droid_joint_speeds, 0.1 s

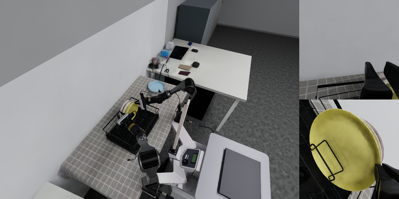R joints 22 81 -32 21 -21 -70, 368 -173 185, 87 23 -44, 49 -49 72, 2. L joints -49 85 -42 -41 -47 18, 363 50 286, 94 -34 -4, -32 -93 18, 26. Camera -91 502 1101, 30 -61 -73, -89 -45 1

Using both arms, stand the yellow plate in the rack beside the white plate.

[-0.02, 0.00, 0.03, -0.08, -0.03, 0.08, 1.00, 0.00, 0.00, 0.00, 0.00, 0.00, 0.00, 0.74]
